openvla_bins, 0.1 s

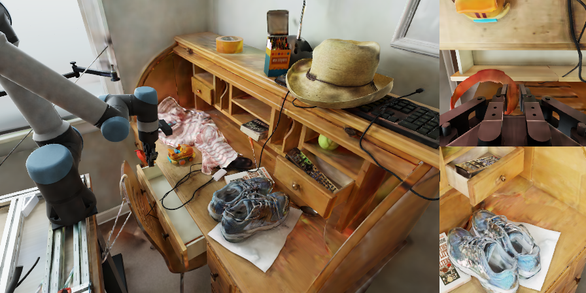R -283 59 1012, -10 84 53, 53 50 -68, 15. Camera 856, 0 -81 -58

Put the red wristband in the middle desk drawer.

128 128 128 128 128 128 1
